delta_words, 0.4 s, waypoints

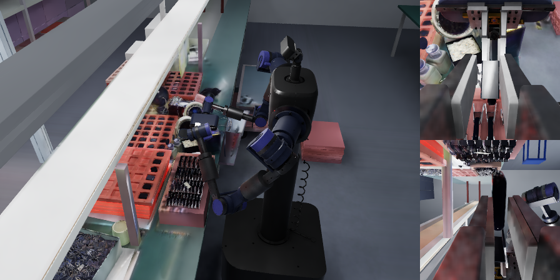R -50 1156 1706, -14 26 -96, 99 1 -14, 10. L -59 1094 1659, 9 53 84, 99 2 -12, 15. Camera 1277, 0 56 83, 100 0 0

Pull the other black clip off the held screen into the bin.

R right 2 down 6 away 1 tipaway 0 close 10 L up 9 near 1 tipaway 0 close 15
